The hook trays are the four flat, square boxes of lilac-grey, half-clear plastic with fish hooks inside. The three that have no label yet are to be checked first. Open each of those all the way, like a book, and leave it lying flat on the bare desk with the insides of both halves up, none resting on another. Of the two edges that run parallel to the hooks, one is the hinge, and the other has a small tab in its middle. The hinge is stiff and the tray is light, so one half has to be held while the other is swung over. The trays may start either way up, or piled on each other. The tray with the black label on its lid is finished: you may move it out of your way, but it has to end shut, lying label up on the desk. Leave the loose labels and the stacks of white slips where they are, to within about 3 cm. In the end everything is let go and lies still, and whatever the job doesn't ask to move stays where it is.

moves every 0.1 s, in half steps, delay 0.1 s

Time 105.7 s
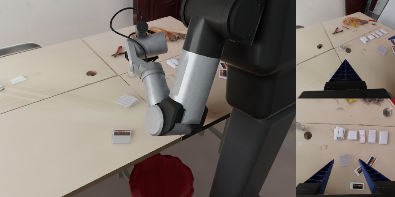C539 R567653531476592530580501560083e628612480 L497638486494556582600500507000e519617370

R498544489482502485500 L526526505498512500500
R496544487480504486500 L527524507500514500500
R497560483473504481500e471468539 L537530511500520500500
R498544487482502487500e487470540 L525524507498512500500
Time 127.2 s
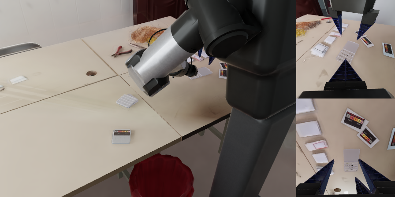C539 R576670538500600500546500411075e631593503 L556672517547552571583500444005e502607411

R500488500500480500460 L452498473482492511540
R498496500500460500460 L458494476486494508540
R500500500500436500463 L445500466482494511538
R500500502502434500478 L437500464481492513524
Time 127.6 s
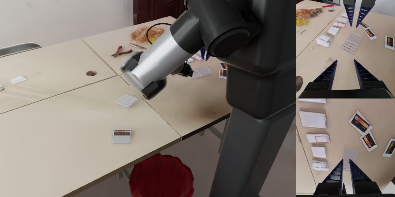C539 R576669537500600500568500427013e631591504 L546673511539565565586499449065e499606406

R502500502502434500500 L441496465480492511508
R500502500500430498500 L440498463480492511500
R500500502500432498500 L439496467481494513500
R498500500500432500500 L441498465479494513500
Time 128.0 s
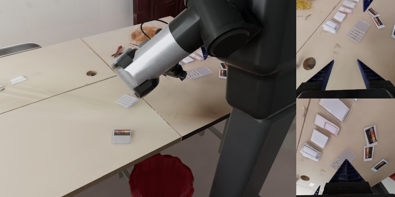C539 R576669538500600500595500470000e629588506 L533673503530577556589499454081e493602404

R498502500500430500500 L437496464480492511500
R502502502500434500500 L439498467480492511500e484486497
R500500502500434500500 L437498464478492510500e487486502
R500502500502430500500 L439498465478492508500
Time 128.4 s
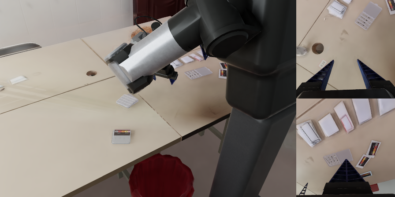C539 R576669538500600500598500521000e627586507 L521673495521587544591500458081e489598404

R500502500502432500500 L435500466480492511500
R500500500500432500500 L435500466480492511500
R498498502500430500500 L435500464478492510500
R500500502500432500500 L435500464478492508500
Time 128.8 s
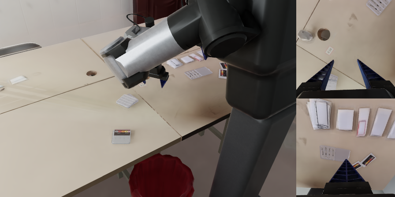C539 R576669538500600500574500567000e626585508 L509673487513594531593500463081e486594405

R500502500502432500500 L437500464478492508500
R498500500502430500500 L434502462476492510500
R498500498500432500500 L435502464478492508500
R498500500500432500500 L435500464478492508500
